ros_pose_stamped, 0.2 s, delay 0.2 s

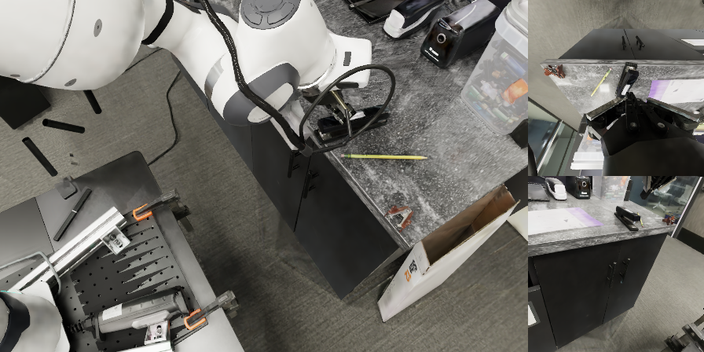R 706 54 123, 46 3 -89, -6 100 0, 0. Camera 367 -263 706, 22 39 -89, 87 -49 0
pose: {position: {x: 0.7060, y: 0.0544, z: 0.1228}, orientation: {x: -0.027, y: 0.971, z: 0.008, w: 0.239}}
gripper: {position: 0.0001}

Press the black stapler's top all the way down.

pose: {position: {x: 0.7216, y: 0.0619, z: 0.0906}, orientation: {x: 0.051, y: 0.993, z: -0.004, w: 0.107}}
